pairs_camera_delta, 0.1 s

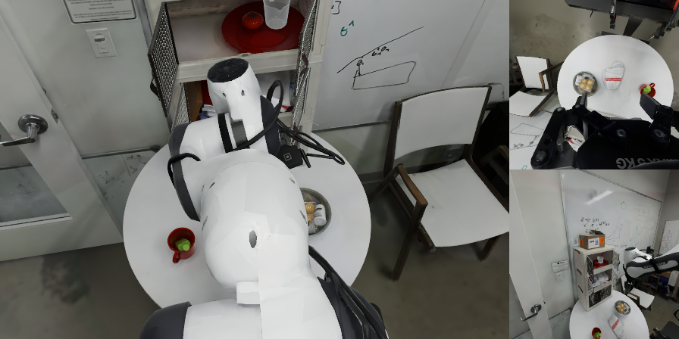R 23 21 961, 22 53 82, -93 37 0, 87. Camera 1389, 0 -56 -83

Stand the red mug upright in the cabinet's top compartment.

position x=-27 y=-2 z=+32 rotation rx=-3.4 ry=-1.9 rz=-8.8
